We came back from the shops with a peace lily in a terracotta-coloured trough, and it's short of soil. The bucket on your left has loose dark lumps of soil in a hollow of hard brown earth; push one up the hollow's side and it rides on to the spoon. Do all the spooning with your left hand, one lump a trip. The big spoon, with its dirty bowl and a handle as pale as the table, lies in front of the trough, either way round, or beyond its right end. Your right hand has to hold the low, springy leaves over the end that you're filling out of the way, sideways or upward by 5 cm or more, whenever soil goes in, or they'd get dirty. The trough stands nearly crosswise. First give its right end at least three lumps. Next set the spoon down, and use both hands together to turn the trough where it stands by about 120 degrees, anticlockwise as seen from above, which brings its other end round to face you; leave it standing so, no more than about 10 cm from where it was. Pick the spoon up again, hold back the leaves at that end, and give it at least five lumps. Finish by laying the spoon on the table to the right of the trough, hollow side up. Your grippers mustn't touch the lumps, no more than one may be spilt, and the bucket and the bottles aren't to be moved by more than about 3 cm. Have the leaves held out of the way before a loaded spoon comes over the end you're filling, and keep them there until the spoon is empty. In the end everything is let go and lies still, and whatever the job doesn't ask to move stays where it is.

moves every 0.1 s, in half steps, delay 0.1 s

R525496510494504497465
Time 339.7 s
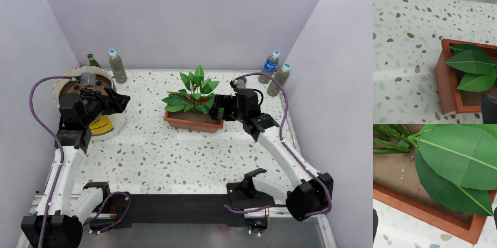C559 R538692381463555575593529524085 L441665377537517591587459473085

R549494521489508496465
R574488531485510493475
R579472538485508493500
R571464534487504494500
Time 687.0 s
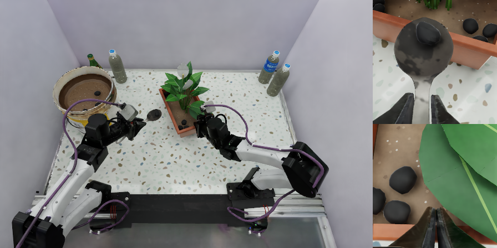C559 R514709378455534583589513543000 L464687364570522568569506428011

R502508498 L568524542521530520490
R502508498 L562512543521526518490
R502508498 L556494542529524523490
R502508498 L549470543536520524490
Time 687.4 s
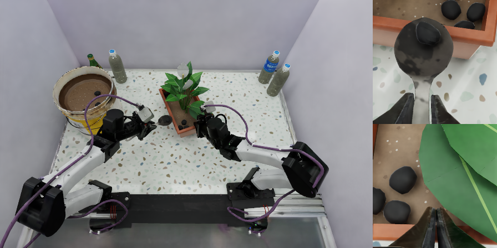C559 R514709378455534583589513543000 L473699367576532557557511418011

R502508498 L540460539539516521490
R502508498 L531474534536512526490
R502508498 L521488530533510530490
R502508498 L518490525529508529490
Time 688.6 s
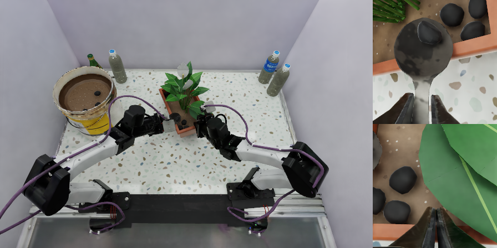C559 R514709378455534583589513543000 L483700372572543554523558422011

R502508498 L499488508548522539490
R502508498 L497490508548522539490
R502508498 L497494504548522539490
R502508498 L496498501548524539490
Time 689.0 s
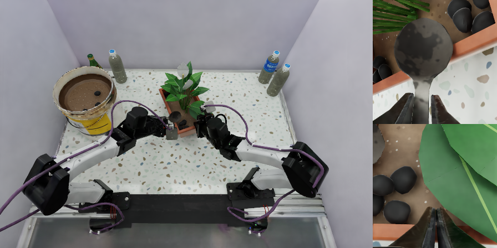C559 R514709377455534583589513543000 L484699373571545555504575434011

R502508498 L496498499548524539490
R502508498 L494498501548522539490
R502508498 L492500501548522539490
R502508498 L492500501545520536490
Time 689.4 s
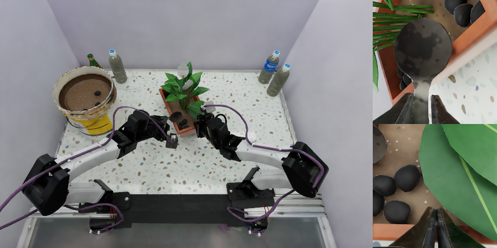C559 R514709377455534583589513543000 L485699372571545554484585451011

R502508498 L490502500543518536490
R502508498 L492502501530512525490
R502508498 L490502500521506518490
R502508498 L489502502512502510490
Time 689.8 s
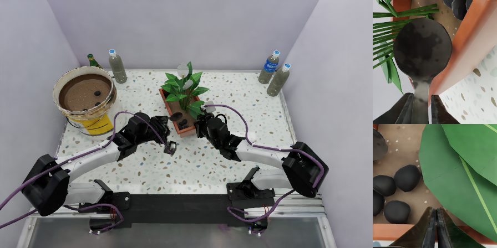C559 R514709377455534583589513543000 L485699372570545555468589467011

R502508498 L490502500509500508490
R502508498 L490504500505498505490
R502508498 L492502499505498505490
R502508498 L492504499
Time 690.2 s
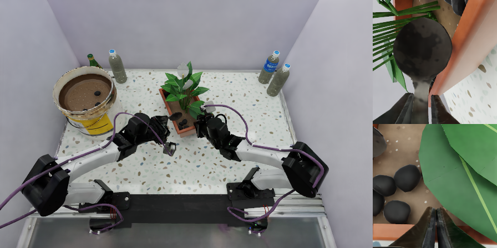C559 R514709377455534583589513543000 L485699372569545556465589471011

R502508498 L494504499
R502508498 L498504500
R502508498 L500504500
R502508498 L500504500
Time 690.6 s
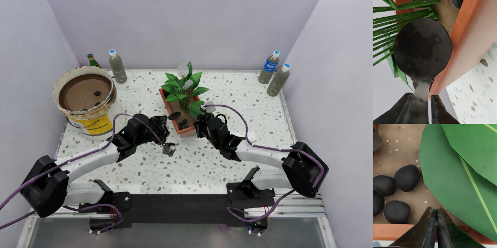C559 R514709377455534583589513543000 L484699372568545558465589472011

R502508498 L500504500
R502508498 L500504500
R502508498 L500504498
R502508498 L502504498
R502508498 L502504498
R502508498 L500504500
R502508498
R502508498
R502508498
R502508498
R502508498
R502508498
R502508498
R502508498
R502508498 L486490487490496488490
R502508498 L471478477484490477490
R502508498 L457466464475484465490
R502508498 L449456457473478459490
R502508498 L445448456471474456490
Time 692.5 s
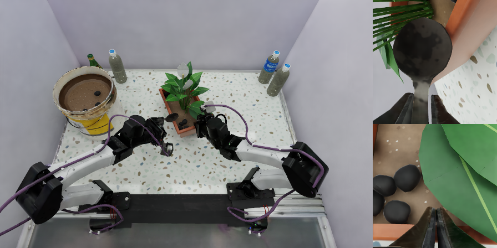C559 R514709377455534583589513543000 L480697369568544558473589465011

R502508498 L445452454471472456490
R502508498 L441458455469468458490
R502508498 L436464457468466460490
R502508498 L435462467468462462490
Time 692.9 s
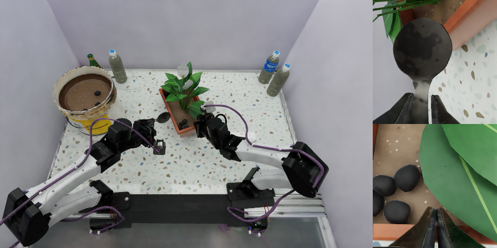C559 R514709377455534583589513543000 L472689362569537563495588453011

R502508498 L433454476468460464490
R502508498 L434434493470458464490
R502508498 L436410505474456463490
R502508498 L440388520476456461490
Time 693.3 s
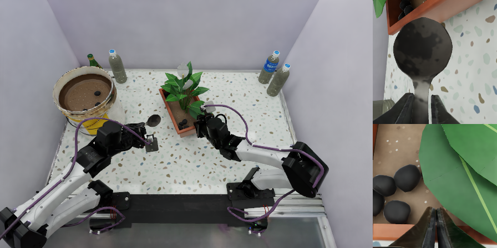C559 R514709377455534583589513543000 L463686358562540568516578440011

R502508498 L443384527476458461490
R502508498 L441388535474460463490
R502508498 L441394535474462463490
R502508498 L436404532474464465490
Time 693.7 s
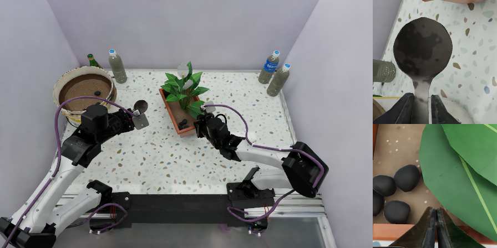C559 R514709377455534583589513543000 L453670364550539577542567439011

R502508498 L431406527474466465490
R502508498 L426416520479472468490
R502508498 L426428516482478473490
R502508498 L433446511484484477490
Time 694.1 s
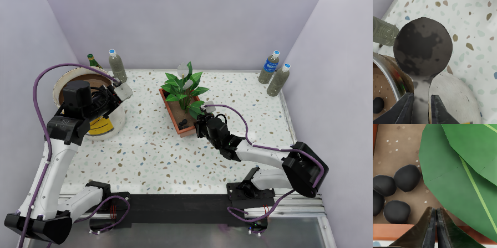C559 R514709377455534583589513543000 L439659372538544582563552443011

R502508498 L436460505485488481490
R502508498 L436466505488492486490
R502508498 L435470503492494488490
R502508498 L430472504493496493490
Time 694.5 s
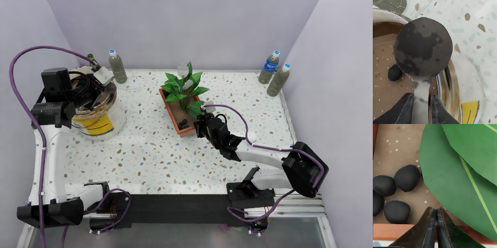C559 R514709377455534583589513543000 L425656375530550581575540447011

R502508498 L430474506497498495490
R502508498 L432474509498500498490
R502508498 L432480509498502500490
R502508498 L432482509498504502490
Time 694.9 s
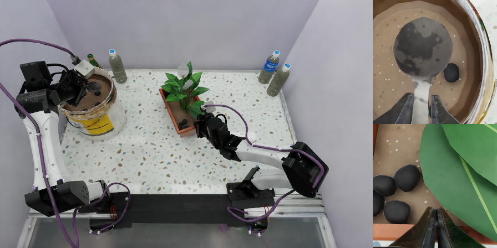C559 R514709377455534583589513543000 L410657377525555580580534451011

R502508498 L440482508500504502490
R502508498 L450498506501508506490
R502508498 L461512503501512506490
R502508498 L480504501505514507490
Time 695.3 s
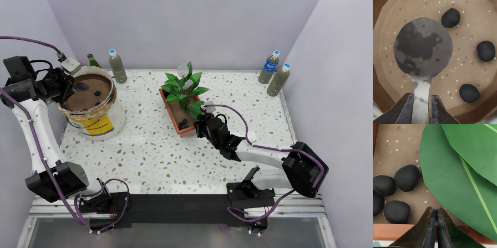C559 R514709377455534583589513543000 L398659379522560577582532452011

R502508498 L487514502505516507490
R502508498 L498522502505516507490
R502508498 L502528502503516507490
R502508498 L499520504507514505490
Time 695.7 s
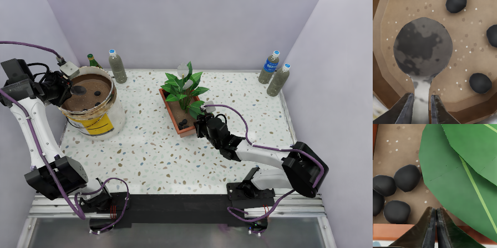C559 R514709377455534583589513543000 L395665379523563574579533448011

R502508498 L497504508511512508490
R502508498 L497500508513512506490
R502508498 L499496508513512506490
R502508498 L501494506513512506490
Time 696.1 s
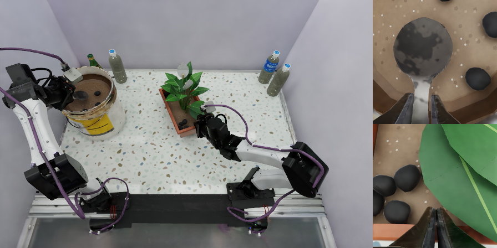C559 R514709377455534583589513543000 L394670378524565572576533445011

R502508498 L503492507513510506490
R502508498 L503492507513510506490
R502508498 L503488507513510504490
R502508498 L503480505513508504490
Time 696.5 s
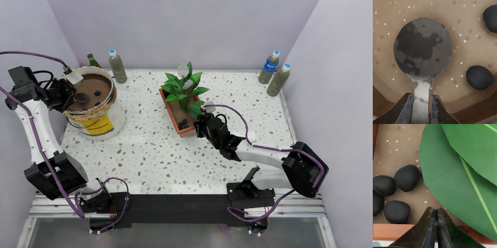C559 R514709377455534583589513543000 L394674379525566571574534443011

R502508498 L505474505514508502490
R502508498 L505474505514506502490
R502508498 L506474503512506502490
R502508498 L506476503512506500490
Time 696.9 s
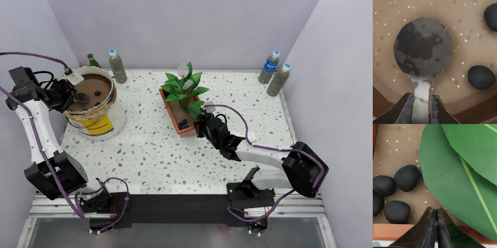C559 R514709377455534583589513543000 L394674379525566571573535442011

R502508498 L506476501512506500490
R502508498 L506478501510504502490
R502508498 L506484501506502501490
R502508498 L504494501
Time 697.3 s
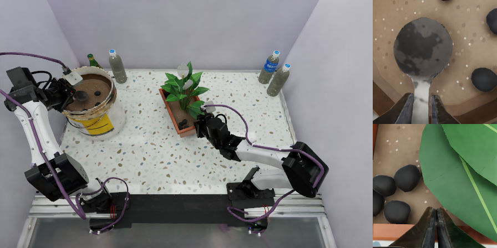C559 R514709377455534583589513543000 L394671379526562574572538442011

R502508498
R502508498 L500504502
R502508498
R502508498 L500504502
R502508498 L500504502
R502508498 L500504502
R502508498
R502508498
R502508498
R502508498 L498504502
R502508498
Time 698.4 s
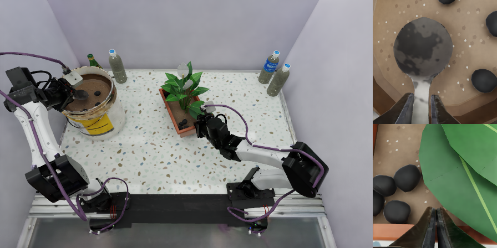C559 R514709377455534583589513543000 L394671379526562574572539442011

R502508498
R502508498
R502508498
R502508498
R502508498 L501506504498502500490
R502508498 L503514507496502497490
R502508498 L503514509
